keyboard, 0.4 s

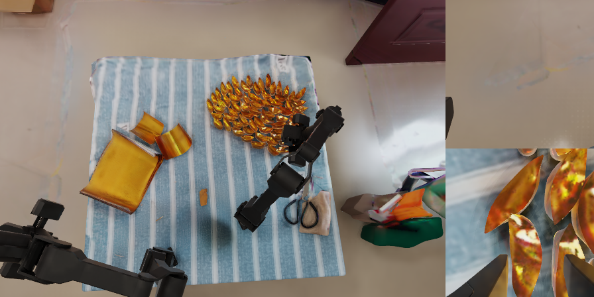R 244 991 294, -37 93 3, 18 4 98, 29. L -516 761 -10, -72 64 26, 34 1 94, 86. Camera 1062, 0 96 27, 100 0 0

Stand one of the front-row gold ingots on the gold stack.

R> a1 f17 s4
